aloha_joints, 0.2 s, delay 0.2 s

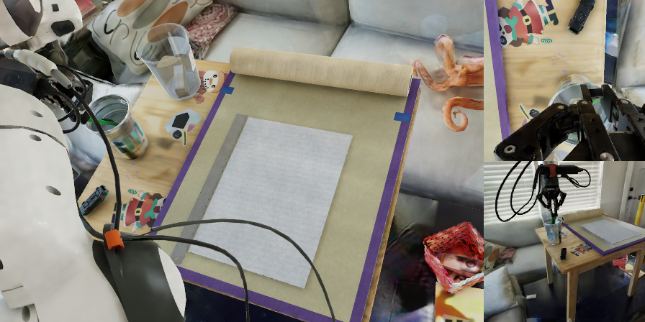R joints 15 28 16 -61 -4 85 45, 594 313 173, -10 5 -99, 25 97 2, 18. Camera 151 -179 724, 51 26 -82, 13 -97 -22
[0.269, 0.497, 0.284, -1.073, -0.064, 1.485, 0.785, 0.20]

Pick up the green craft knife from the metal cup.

[0.330, 0.124, 0.308, -1.487, -0.163, 1.683, 0.924, 0.00]
